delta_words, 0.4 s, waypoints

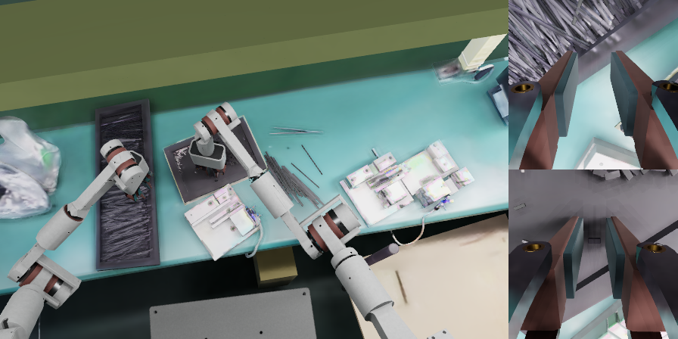R -109 1326 408, 0 100 1, 97 0 -22, 15. L -288 1274 340, 0 100 -1, 48 1 88, 22. Camera 1342, 1 95 30, 100 -1 0

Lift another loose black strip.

R right 4 up 12 tipaway 0 open 1 L right 10 down 2 away 3 ccw 1 open 2
